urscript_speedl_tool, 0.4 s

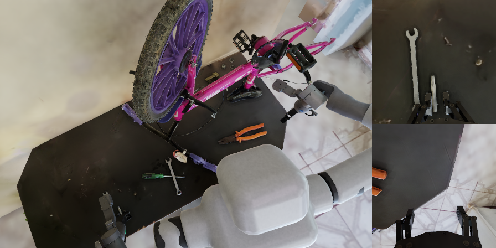R 414 1139 412, 1 99 11, 72 -9 68, 72. L -314 1201 -7, -17 92 36, 90 -1 45, 20. Camera 1221, -3 95 31, 100 3 0

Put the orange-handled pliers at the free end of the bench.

speedl(in_tool([0.000, 0.000, 0.000, 0.00, 0.00, 0.00]), a=5) # right
rq_move(1) # right
speedl(in_tool([0.069, 0.002, -0.042, -0.01, -0.01, -0.02]), a=5) # left
rq_move(0) # left
